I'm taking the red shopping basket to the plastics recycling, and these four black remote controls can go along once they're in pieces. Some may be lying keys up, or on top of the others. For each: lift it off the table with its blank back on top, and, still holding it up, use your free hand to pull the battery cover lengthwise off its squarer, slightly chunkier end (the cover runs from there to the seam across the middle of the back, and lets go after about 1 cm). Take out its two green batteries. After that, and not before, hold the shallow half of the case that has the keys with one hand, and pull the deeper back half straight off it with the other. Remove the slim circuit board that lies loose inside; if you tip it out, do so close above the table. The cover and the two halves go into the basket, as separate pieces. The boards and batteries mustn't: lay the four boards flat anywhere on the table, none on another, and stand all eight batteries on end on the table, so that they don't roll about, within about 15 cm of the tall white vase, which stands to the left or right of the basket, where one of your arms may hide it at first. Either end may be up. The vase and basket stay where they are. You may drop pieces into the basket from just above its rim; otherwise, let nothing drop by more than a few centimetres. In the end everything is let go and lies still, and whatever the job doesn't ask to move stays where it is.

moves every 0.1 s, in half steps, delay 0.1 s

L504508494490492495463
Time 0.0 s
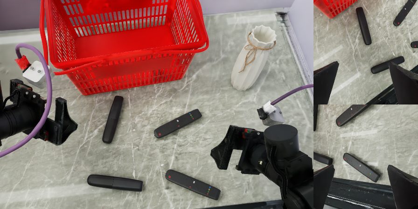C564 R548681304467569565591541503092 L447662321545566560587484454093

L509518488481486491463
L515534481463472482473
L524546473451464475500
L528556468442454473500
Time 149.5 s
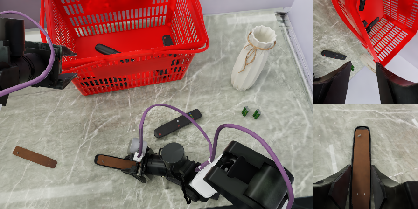C564 R477719306406527520521500598034 L452651347517577561514437576046

L515578353450502503500
L518594367449500507500
L519604381451500509500
L522618401453498511500
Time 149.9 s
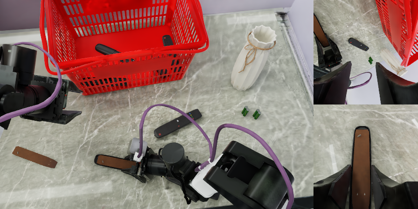C564 R477719306406527520521500598034 L456662327517589542518455588046

L519624417455496513500
L522628437459494516500
L523630451463494516500
L526638469467494518500
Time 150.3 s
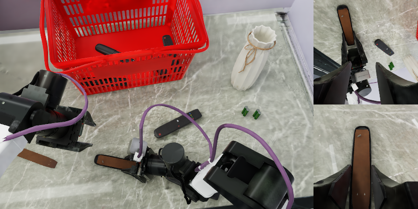C564 R477719306406527520521500598034 L461680313513597520522477595046

L527642480469494518500
L529634488475494517500
L531628492481494513500
L528612494489494509500
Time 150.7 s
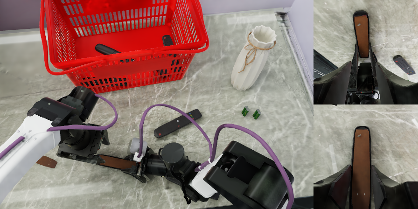C564 R477719306406527520521500598034 L466701309505600503524496597046

L526598496496494506500
L520574499500494504500
L514558501502494504500
L506538502502494504500
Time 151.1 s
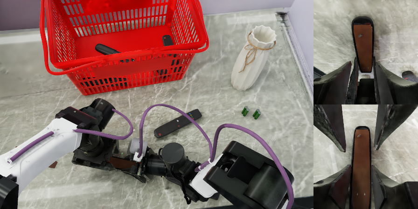C564 R477719306406527520521500598034 L471714308503600499524500597046

L498524498500494504500
L492516496498494506500
L488514491496496506500
L487514487494496508500
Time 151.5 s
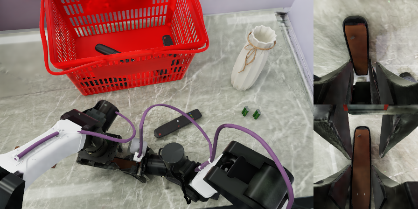C564 R477719306406527520521500598034 L473716309504600502523497597046

L487514487494496508500
L487514487494498506500
L489510487496498506500
L493506490
